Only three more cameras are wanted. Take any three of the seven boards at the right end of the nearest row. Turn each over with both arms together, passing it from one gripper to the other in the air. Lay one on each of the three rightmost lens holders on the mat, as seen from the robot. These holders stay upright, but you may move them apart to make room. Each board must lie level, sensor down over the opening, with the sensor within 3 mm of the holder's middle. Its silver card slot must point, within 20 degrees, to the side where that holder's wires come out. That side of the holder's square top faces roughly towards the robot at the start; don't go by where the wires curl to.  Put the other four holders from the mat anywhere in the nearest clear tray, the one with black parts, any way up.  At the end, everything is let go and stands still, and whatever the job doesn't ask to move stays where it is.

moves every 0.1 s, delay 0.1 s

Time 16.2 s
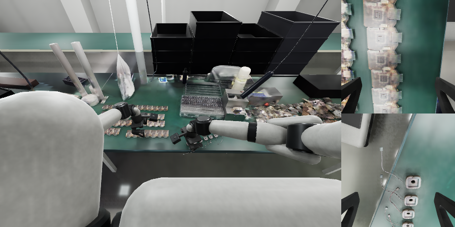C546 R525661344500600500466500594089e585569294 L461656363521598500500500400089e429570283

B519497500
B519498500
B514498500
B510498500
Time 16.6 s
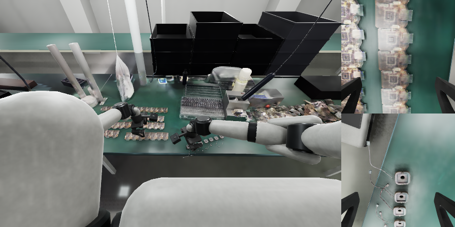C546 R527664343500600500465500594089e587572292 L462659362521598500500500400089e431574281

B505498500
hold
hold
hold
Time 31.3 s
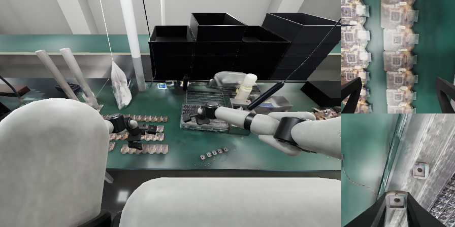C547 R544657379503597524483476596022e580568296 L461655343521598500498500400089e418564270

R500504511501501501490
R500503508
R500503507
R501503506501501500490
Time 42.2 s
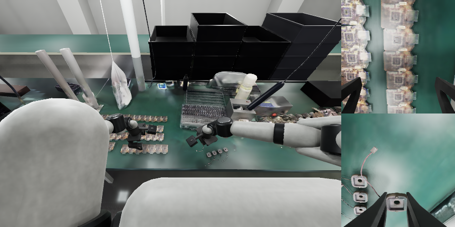C547 R545659346501600509456492589022e597561286 L461655343521598500498500400089e418564270

R503493518502503500490
R502495522503503501490
R505497530504503501490
R508497538505504500490
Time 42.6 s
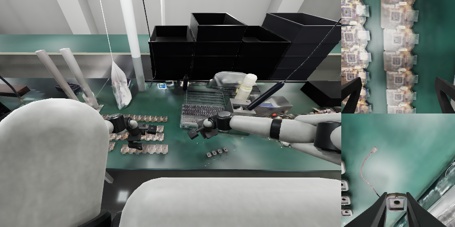C547 R548657356501599513460488591022e595562288 L461655343521598500498500400089e418564270

R503499523504502500490
R501498524504502501490
R504499530504503501490
R506498535505505500490
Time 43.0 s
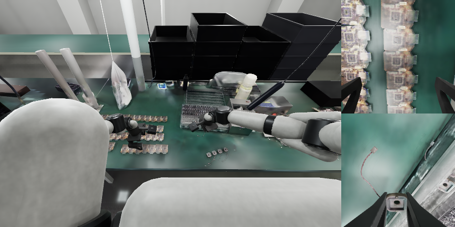C547 R550656367502598519464483592022e591563291 L461655343521598500498500400089e418564270

R502499524504503500490
R498503517503501501490
R500505516
R503506515502501501490
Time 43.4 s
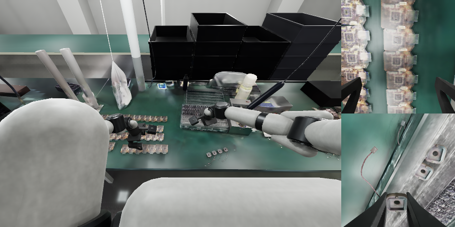C547 R552657378503597524467478592022e586565294 L461655343521598500498500400089e418564270

R500504512
R499503509501501501490
R499502507
R500502507
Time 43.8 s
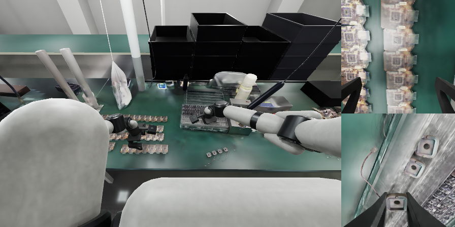C547 R554658382503597526469477592022e582567296 L461655343521598500498500400089e418564270

R500502507501501500490
R500502507
R499502506
R499501503
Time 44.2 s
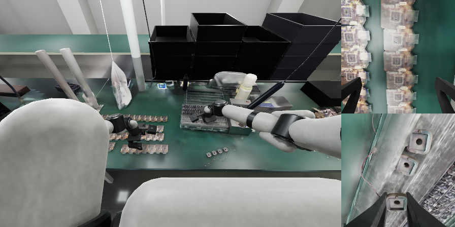C547 R554659385504596527469476592022e579567297 L461655343521598500498500400089e418564270

hold
hold
hold
R499499500501500501537
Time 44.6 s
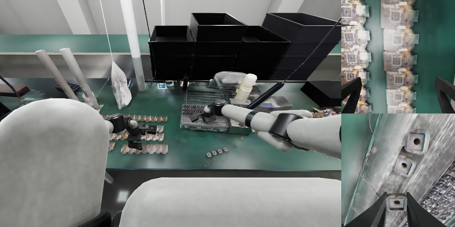C547 R554659386504596527469476592022e578567298 L461655343521598500498500400089e418564270

R499499500501500501537
R500492490499500500527
R500483480498500500508
R505489468494500500500
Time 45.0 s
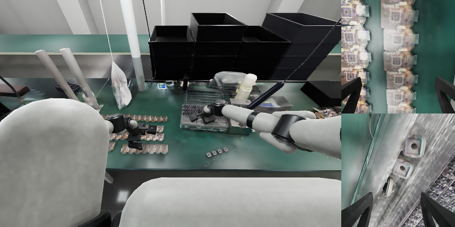C547 R552658384502596527469475592056e581567296 L461655343521598500498500400089e418564270

R510495466493500499500
R509498467493500499500
R504498465493500500500
R503497464493500500500
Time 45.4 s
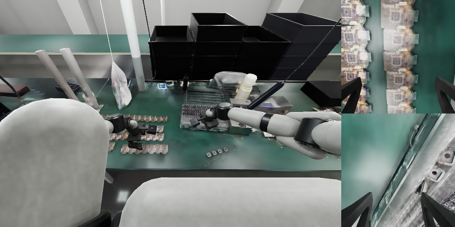C547 R552656371501598519467482593057e590564292 L461655343521598500498500400089e418564270

R505498464493500500500
R506500464493500500500
R505502464493500499500
R504503464493500499500
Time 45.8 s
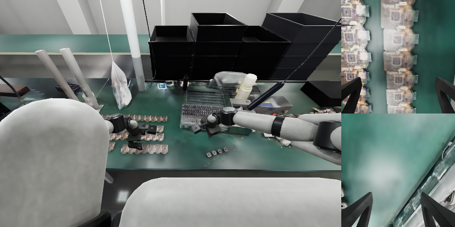C547 R552656357499599510466490593057e597561287 L461655343521598500498500400089e418564270

R503508465495500500500
R504513466496500500500
R503517467496501500500
R501511477497501500500
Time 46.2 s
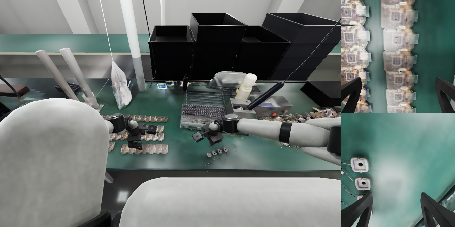C547 R553660345499600504464496593057e600561284 L461655343521598500498500400089e418564270

R501508484
R501508486
R502510485498501499500
R501510485
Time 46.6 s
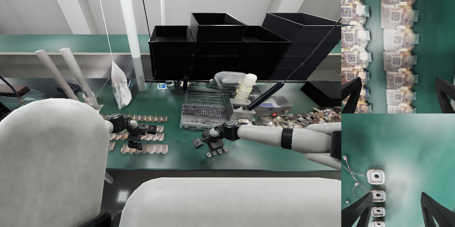C547 R552664339499600503465497594057e601562282 L461655343521598500498500400089e418564270

R502506489
R502505491
R502505491
R502504491
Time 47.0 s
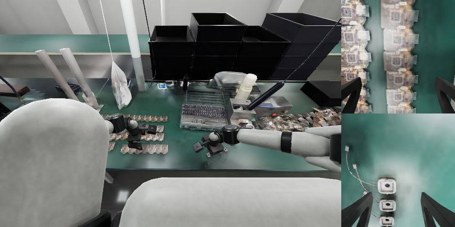C547 R552667335499600501465499594057e601564281 L461655343521598500498500400089e418564270

R502504492
R502503493
R502502495
R502500496
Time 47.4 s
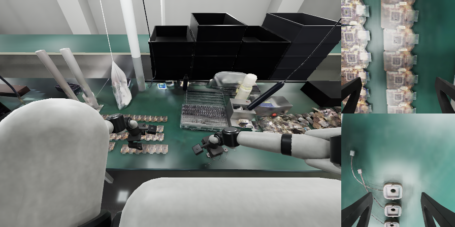C547 R552668333499600501465499594057e601564281 L461655343521598500498500400089e418564270

R502499498
R502499498
R502499498
R502499498
R502499499
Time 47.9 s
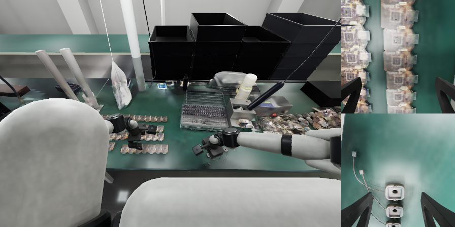C547 R552669332499600501465499594057e601564280 L461655343521598500498500400089e418564270

hold
hold
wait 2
R501507500500499500492
R501515500499499500492
